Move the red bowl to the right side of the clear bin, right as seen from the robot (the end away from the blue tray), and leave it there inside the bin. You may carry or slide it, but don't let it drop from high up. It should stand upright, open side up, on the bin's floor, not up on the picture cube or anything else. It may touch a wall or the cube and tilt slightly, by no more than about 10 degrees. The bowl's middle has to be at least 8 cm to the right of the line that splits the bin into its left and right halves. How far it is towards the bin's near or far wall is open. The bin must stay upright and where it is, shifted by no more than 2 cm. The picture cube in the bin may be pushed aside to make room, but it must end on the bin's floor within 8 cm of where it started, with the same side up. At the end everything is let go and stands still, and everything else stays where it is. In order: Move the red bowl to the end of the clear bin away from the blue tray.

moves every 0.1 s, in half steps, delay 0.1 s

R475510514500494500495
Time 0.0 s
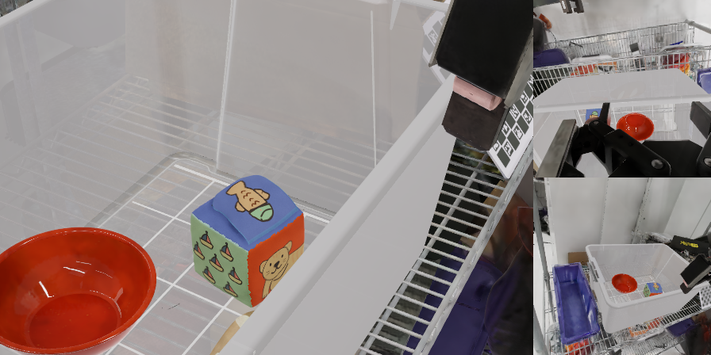C537 R530550333490598517440508421088e646459280

R452518528500488500495
R439522535500484500500
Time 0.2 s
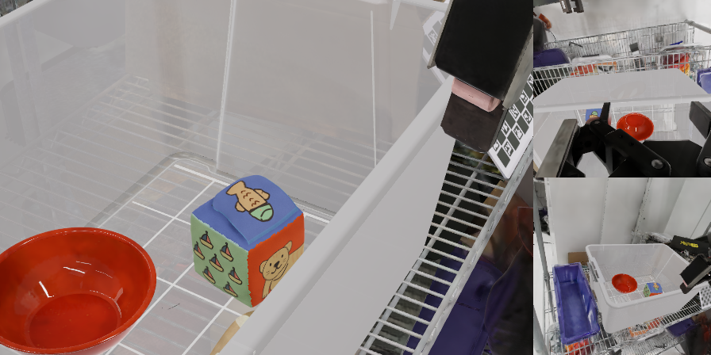C537 R529550334489598517440507420085e645459281

R424528548500480498496
R417530557500480498500
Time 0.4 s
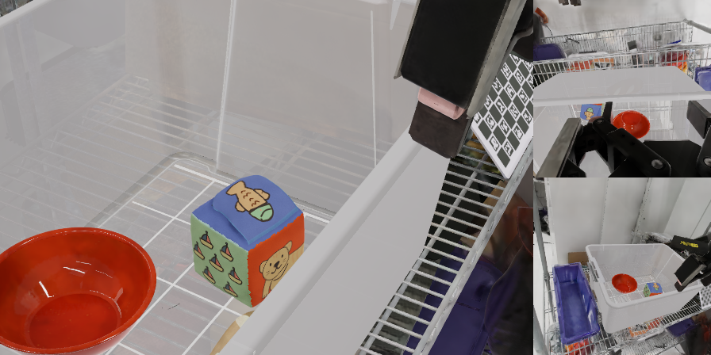C537 R525552335489598516443507418083e642459283

R411532563500478498500
R427524552500482498500
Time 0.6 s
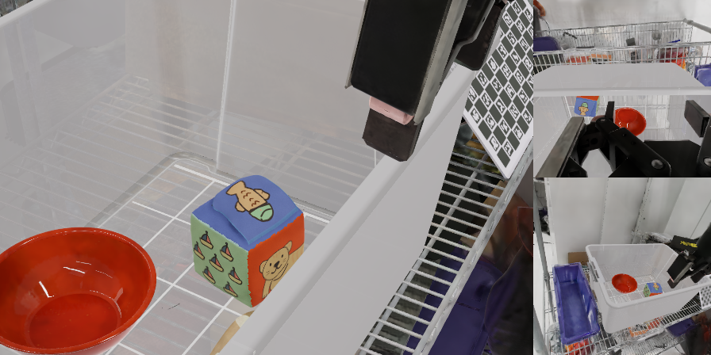C537 R519554339488598515448507415079e635459288

R427526554500482498495
R425526554502480498495
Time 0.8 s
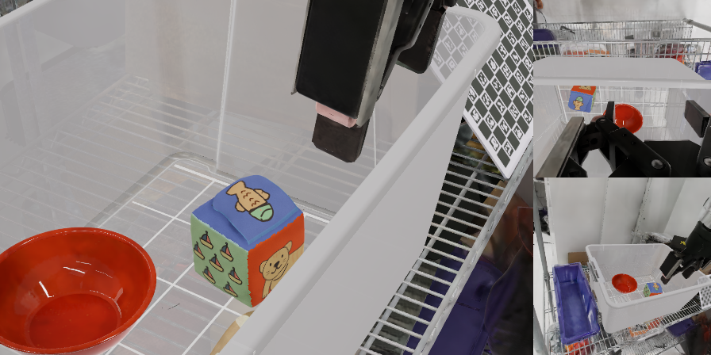C537 R514557342488598514451507413078e629459291

R417528559502478498500
R432524551502482498500
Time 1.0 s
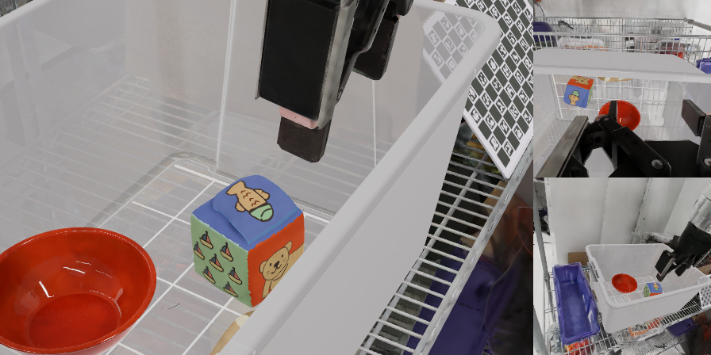C537 R510558344488598514454507411074e626460294

R429528552500482498494
R427532556502480498494
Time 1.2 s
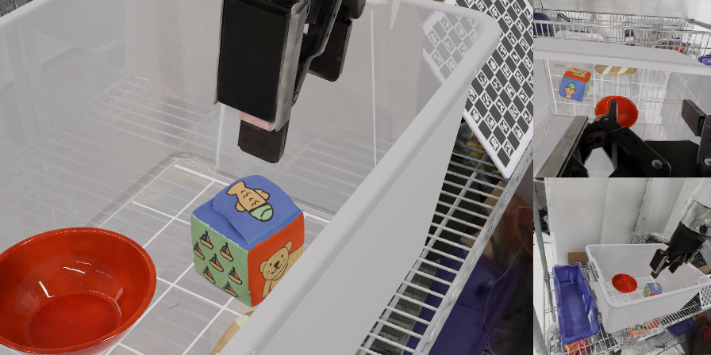C537 R505561347488598513459507409072e620462298

R419536560502478498500
R434530551502482500500
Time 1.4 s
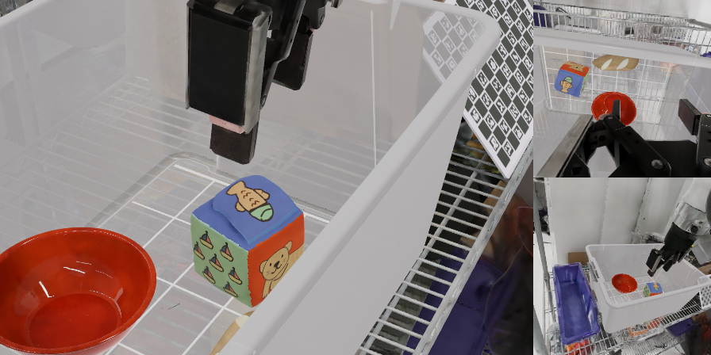C537 R500563350488598513463507407067e615464301

R429534552500482500500
R427536554502480500500
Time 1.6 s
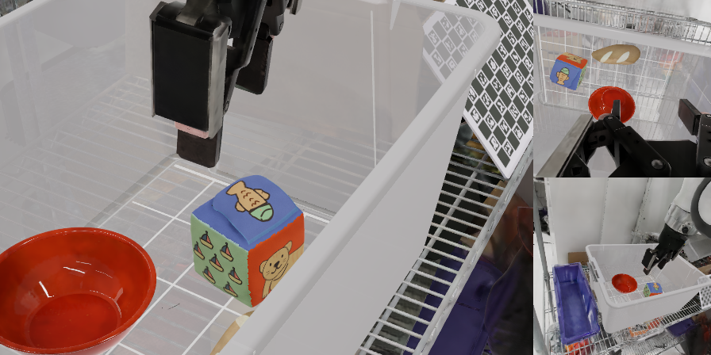C537 R495566353487598512467507406067e610466304

R421540558502478500500
R436534549502482500500
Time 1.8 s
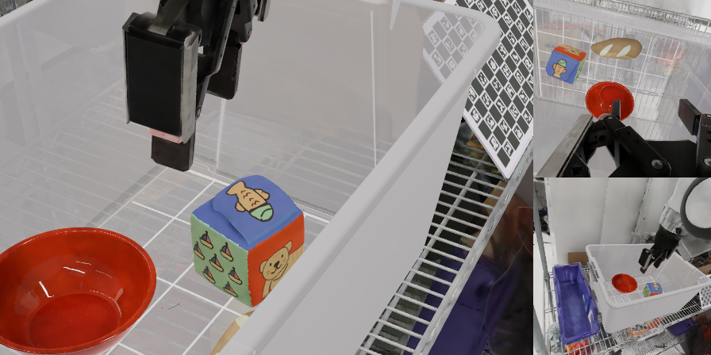C537 R492568355487599511470507405067e607468306

R434540549502482498490
R432546551502480498490
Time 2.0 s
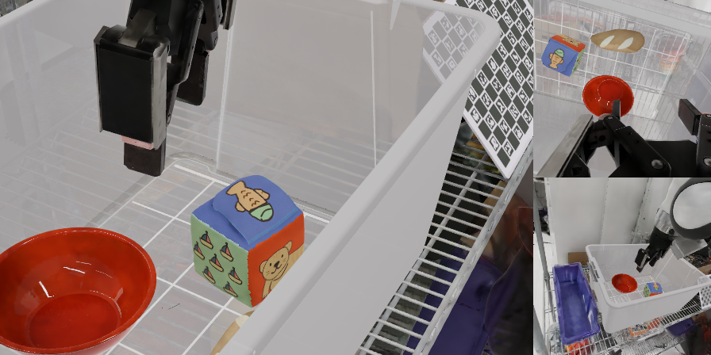C537 R488571358487599511474507404066e603471309

R425550554502478498493
R438542545502482498500
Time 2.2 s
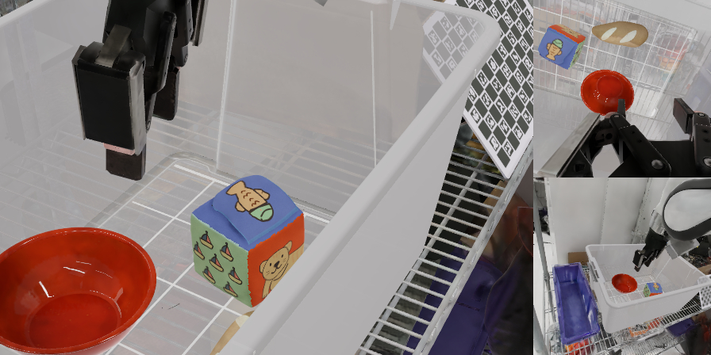C537 R482575361486599510480507402057e598475312

R438548545500482498495
R438554545500480498495
